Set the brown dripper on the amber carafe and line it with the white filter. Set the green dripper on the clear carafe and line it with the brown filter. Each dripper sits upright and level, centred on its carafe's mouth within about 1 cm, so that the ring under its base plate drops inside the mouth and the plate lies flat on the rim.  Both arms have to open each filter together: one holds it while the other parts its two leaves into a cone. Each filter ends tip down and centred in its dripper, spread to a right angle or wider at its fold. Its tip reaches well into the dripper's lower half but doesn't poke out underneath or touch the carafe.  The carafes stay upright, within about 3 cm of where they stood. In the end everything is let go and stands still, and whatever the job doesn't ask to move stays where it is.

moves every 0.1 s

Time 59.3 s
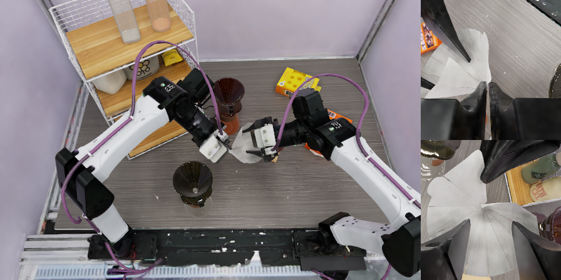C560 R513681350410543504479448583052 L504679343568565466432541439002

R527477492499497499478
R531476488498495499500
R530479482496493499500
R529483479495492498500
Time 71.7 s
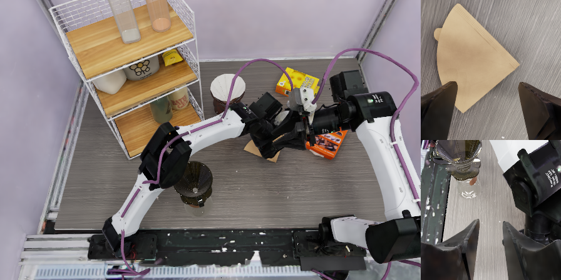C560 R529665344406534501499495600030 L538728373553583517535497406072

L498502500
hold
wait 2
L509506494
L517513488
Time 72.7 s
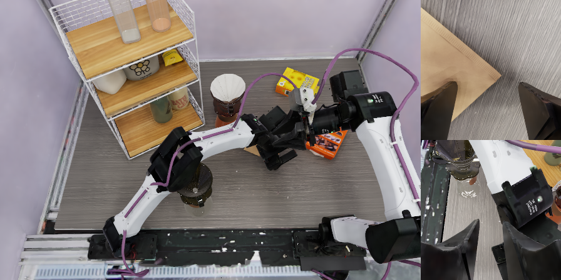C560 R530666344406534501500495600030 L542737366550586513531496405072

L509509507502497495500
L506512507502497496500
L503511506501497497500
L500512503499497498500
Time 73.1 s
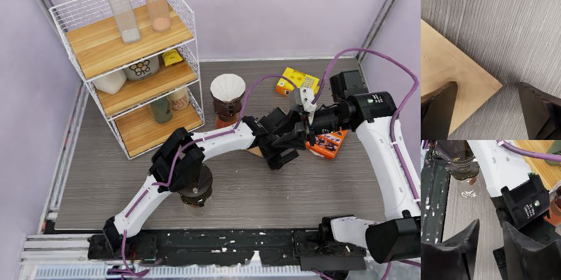C560 R530666344406534501500495600030 L545738368553584516531498405072

L497511495499497499500
L495511488498497500500
L492510478498497500500
L489510468497497501500
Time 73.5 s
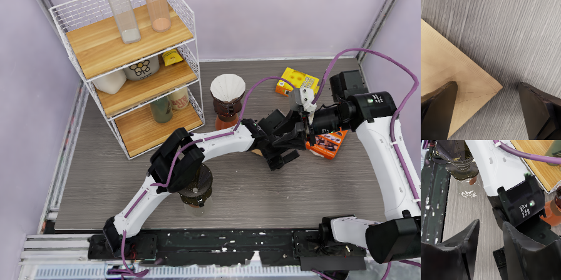C560 R530666344406534501500495600030 L546738368555581520532501405072

L487510459495498502500
L487510453493498503500
L486510452493498503500
L485510454493498503500
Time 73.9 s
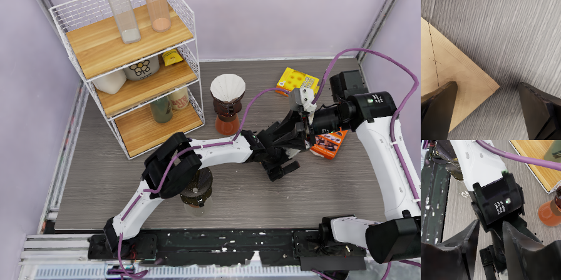C560 R530666344406534501500495600030 L545738358556581520531502405072

L485509464493497503500
L487509474493497504500
L492500488494497503500
L496491495494497503500
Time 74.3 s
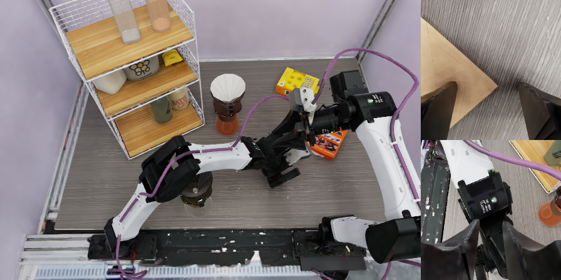C560 R530666344406534501500495600030 L545738354556581520531501405072

L495486505494498503500
L495481516494498502500
L493484527496498501500
L487491531496498501500
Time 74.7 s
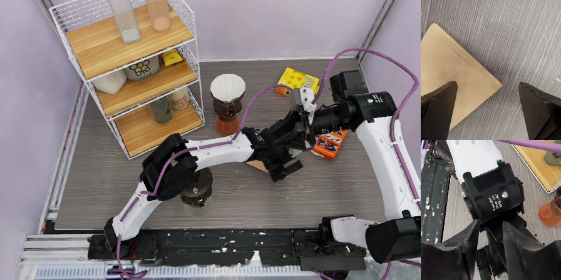C560 R530666344406534501500495600030 L545732358554582518533499406072

L483498530496499502500
L487501518497501502500
L491499512497502501500
L495497509498502500500
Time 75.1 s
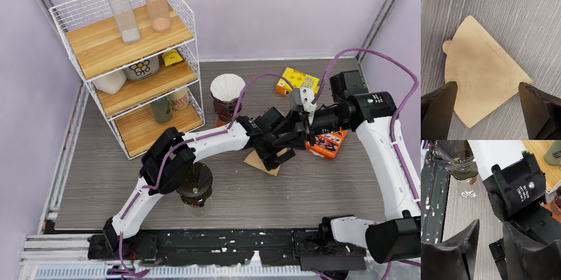C560 R530666344406534501500495600030 L540732365551584518535499406072

L496495510498502499500
L497495511
L495496513
L495497512
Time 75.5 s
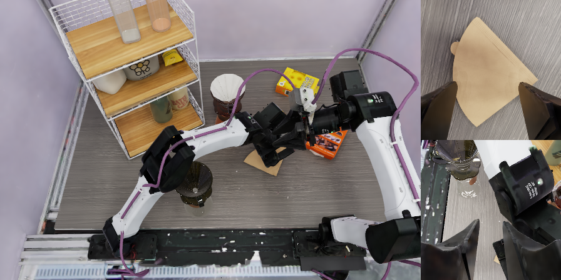C560 R530666344406534501500495600030 L540731367552584518534499406072

L496497510
L497497509
L498497507
L499497505
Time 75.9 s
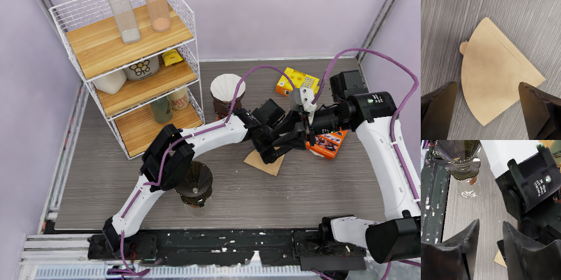C560 R530666344406534501500495600030 L539731370552584517534499406072

L499498503
L500498502
L500498502
L500497502
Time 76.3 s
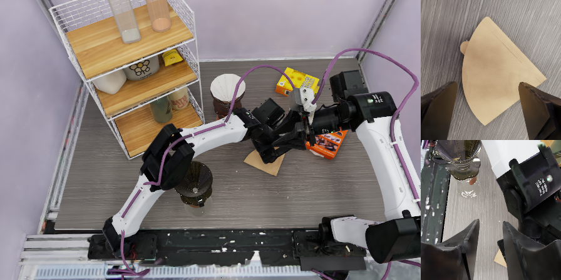C560 R530666344406534501500495600030 L538731370552584517534498406072

L500498502
L500498502
hold
hold
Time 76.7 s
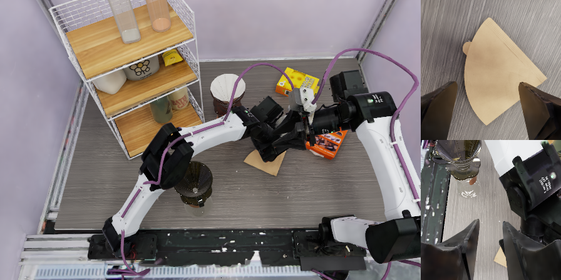C560 R530666344406534501500495600030 L538730371553583516534497406072

hold
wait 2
L499507503500501500500
L498513506
L497516509500502500500
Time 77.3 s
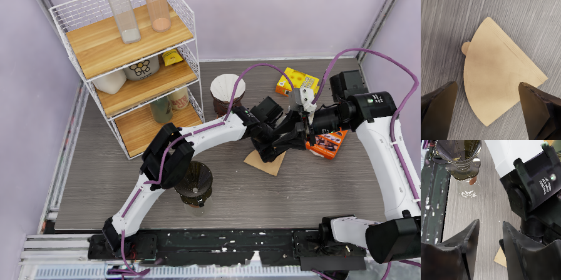C560 R530666344406534501500495600030 L538732371552584515533496406072

L497516510
L499511509
L502508506
L503507503502501498500
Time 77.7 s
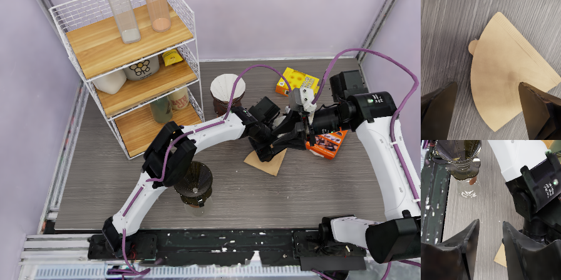C560 R530666344406534501500495600030 L537735374552584514532496405072

L503510501
L502513500
L500516499
L499516498
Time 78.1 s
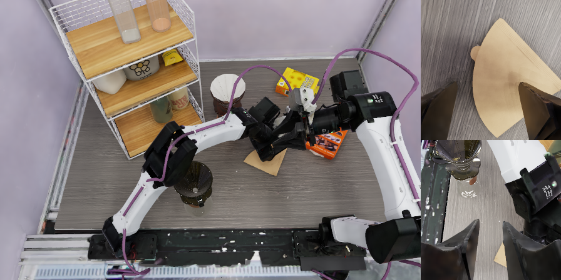C560 R530666344406534501500495600030 L538736374554583515532497405072

L498513498
L498510498
L499508498
L498508498
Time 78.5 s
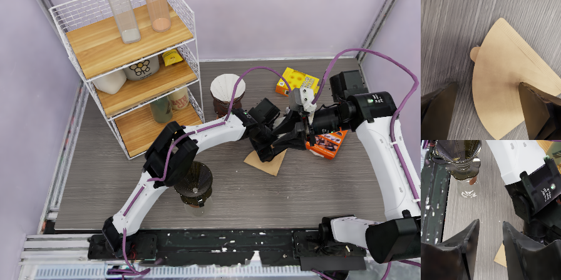C560 R530666344406534501500495600030 L538737374553583515532497405072

L498508497
L498507497
L498505498
L497505497
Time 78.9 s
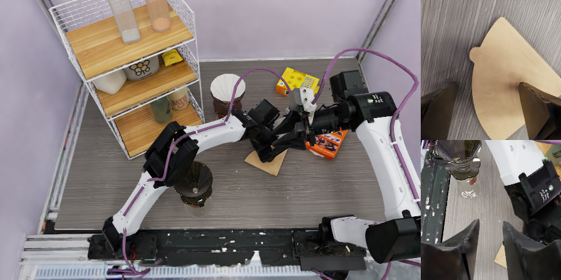C560 R530666344406534501500495600030 L539738375555582515531497405072

L496505497
L496505497
L495505497
L495505497
L495505497
L496505497
L496505497
L496505497
L496505497
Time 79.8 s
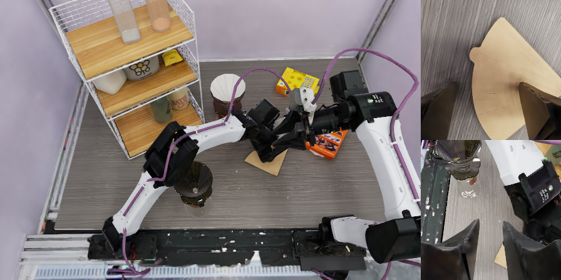C560 R530666344406534501500495600030 L539738375555582516531497405072

L498508498498500502460
L498509498498500502460
L498509498499500502460
L496509498499500503473
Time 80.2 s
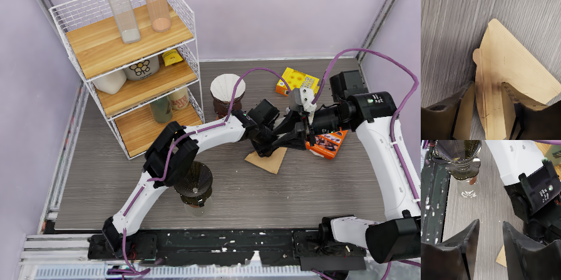C560 R530666344406534501500495600030 L539738374556581514530496405025

L496509499499499503478
L495509500500499504489
L494510501500498504500
L494510501500498504500
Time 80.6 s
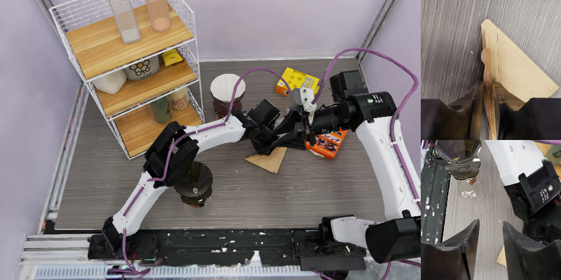C560 R530666344406534501500495600030 L540738374557581513529495405011

L494510502500498504500
L496513502500498504500
L497513502500498504500
L498514502500498504500
L498514503500498504500
L497514503500498504500
L497515504500498504500
L497515504500498504500
L497516504500498504500
L500500500500500500500
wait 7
L500486500
L500471500
L500471500
L498457500
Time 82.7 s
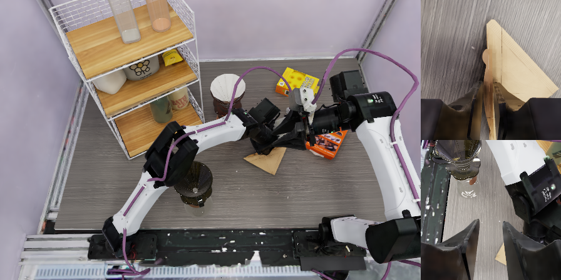C560 R530666344406534501500495600030 L539737373555583513530495405011

L499445501502500496500
L503444502503500494500
L498433501506499490500
L493422500509498486500
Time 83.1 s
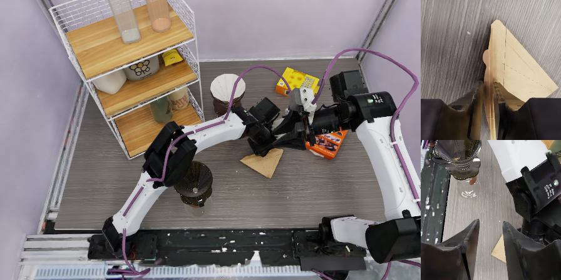C560 R530666344406534501500495600030 L534735371550586510531493405011

L495426501509498485500
L495425504510498483500
L495428507511497482500
L486434503510496482500
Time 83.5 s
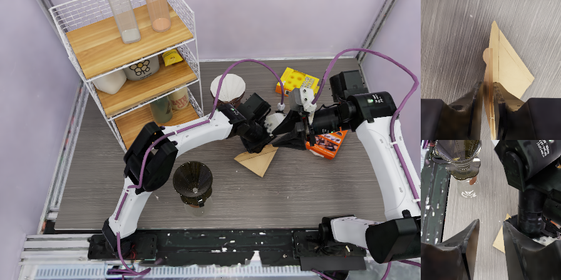C560 R530666344406534501500495600030 L528724368554583515532496405011

L480431500510496482500
L492433504510496482500
L494429505511497480500
L493431503511497480500
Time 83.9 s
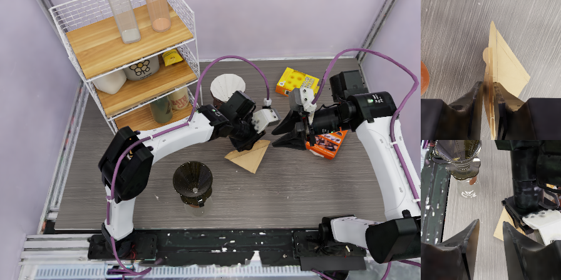C560 R530666344406534501500495600030 L521715367559578522535499406011

L483435498510496481500
L489439499509497483500
L491434500510497481500
L490434499510498481500
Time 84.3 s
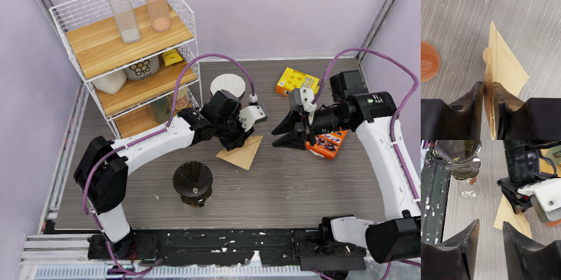C560 R530666344406534501500495600030 L513706365564572528539502408011

L482436495510498481500
L488442497508498483500
L489437497510499481500
L488438495510500481500
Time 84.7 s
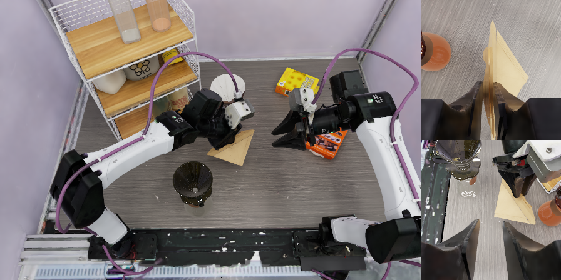C560 R530666344406534501500495600030 L506697364568565534542504409011

L481439492510500481500
L487443494509500483500
L488439494510501482500
L487440492510502483500
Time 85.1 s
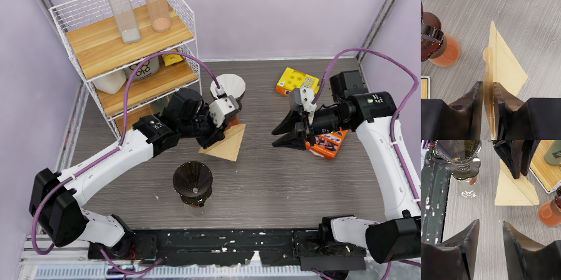C560 R530666344406534501500495600030 L499687362572557540545505411011

L480441489510501483500
L485446490510502485500
L486444487512504484500
L485446485513506485500
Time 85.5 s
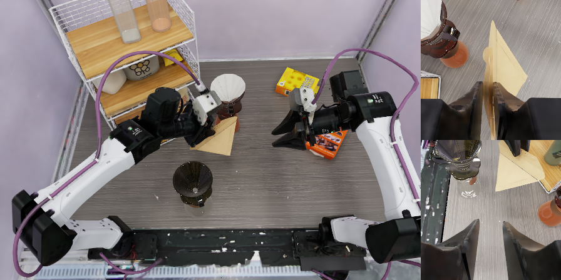C560 R530666344406534501500495600030 L493678360576547544547507412011

L483449485514506486500
L502459489518511491500
L522473491522516496500
R501510512497502502510 L539492496521517501500
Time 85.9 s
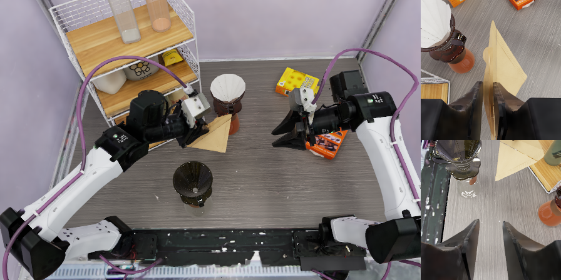C560 R530666344406534501500495600031 L491673358580540544542515410011

R501519522494504503510 L545503499519516504500
R501525530493505504507 L541500504517513503500
R499520529494505505500 L531489507517509500500
R494510525497504506500 L523476505519508497500
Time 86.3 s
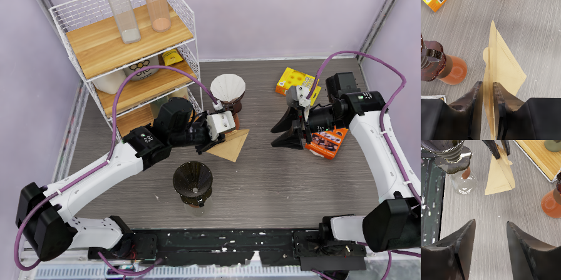C560 R531675351406535503505504600039 L501683357581547536527525407011

R490503521499503506500 L518467501521508495500
R487500519499502506500 L516463497521509494500
R488498515499501505500 L512466498518507493500
R487495510500500505500 L509468499513505493500
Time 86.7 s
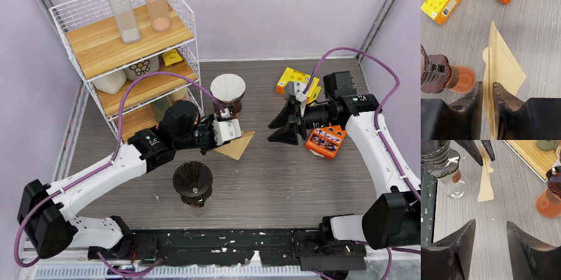C560 R529677356406533506509506599039 L504682357582544536520536409011

R486493506500499504500 L506468500510503492500
R485492503501499503500 L506467500509503492500
R485491502501499503500 L506467499508502491500
R486492501 L506467499508502491500
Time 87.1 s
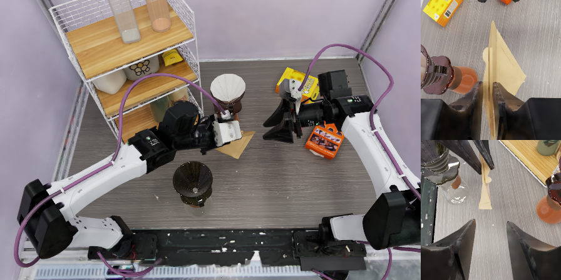C560 R526676357405531506508508599039 L505682357583543536519539410011

R487492502 L506469499507502492500
R490492501 L504474499505502493500
R493492502503500501500 L503483500503501496500
R496494502503500500500 L503490500
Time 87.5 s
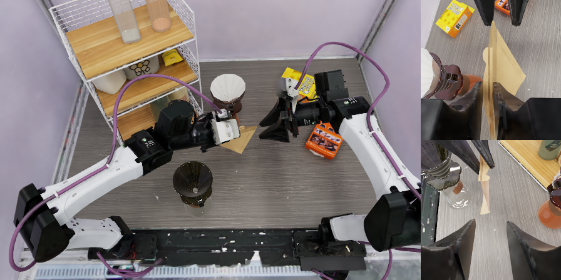C560 R524675357405529505508509599039 L505676357585536538521542412011

R497495501503500500500 L502494500
R497495501503500500500 L502496500
R497495501503500500500
R498495501503500500500 L501502499
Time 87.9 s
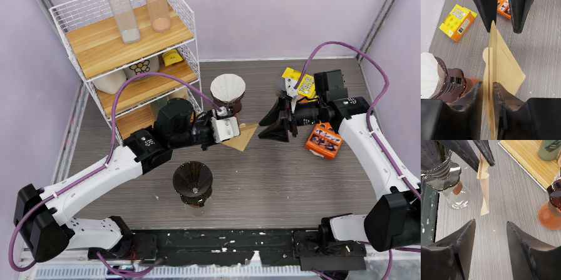C560 R523675357405529505508508599039 L506674357586535538521543412011

R499496501 L500504499
R500497501 L500504499
R500498501 L500504499
L500504500
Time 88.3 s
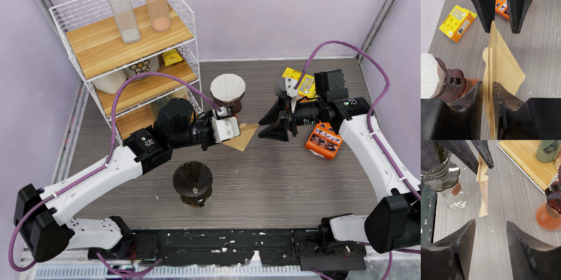C560 R523674358405529506508506599039 L506674357586535538521543412011

L499504500
L499504500
L499504500
L499504500
L499504500
L499504500
L500503500
L500503500
L500502500
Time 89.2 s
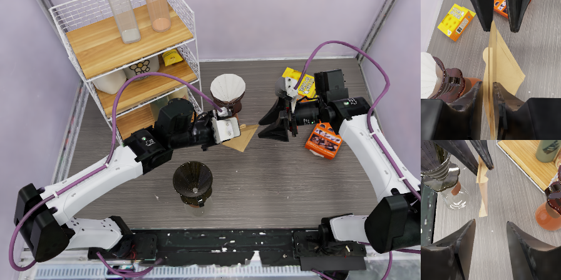C560 R523674358405529506508506599039 L506674357586535537521543412011

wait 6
R497500499499500501500
R494500499499499502500
R491500498499498503500
R490501498499498504500
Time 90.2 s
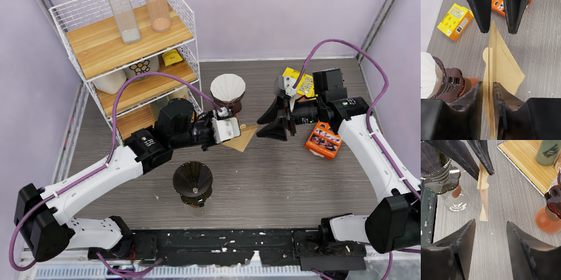C560 R521673358404528505507506600039 L506674357586535537521543412010

R493502498499498504500
R496504498498499503500
R498503497
R499503496
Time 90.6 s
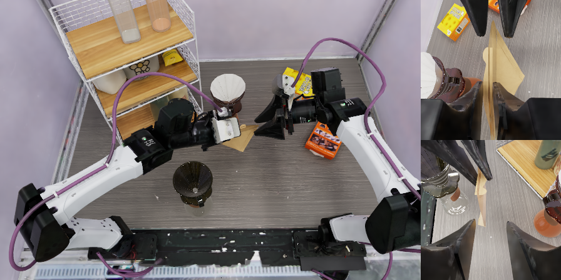C560 R520673358404527505507505600039 L506674357586535537521543412010

R499504495
R499505495
R499504495
R499501496
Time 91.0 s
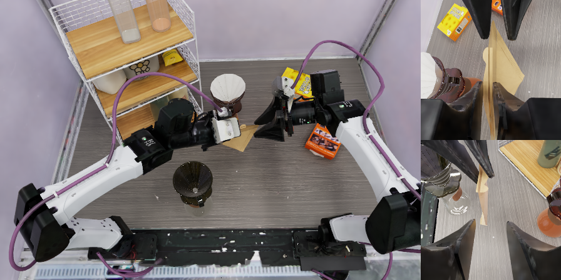C560 R520674358404526504506507600039 L506674357586535537521543412010

R499498498
R500498499
hold
hold
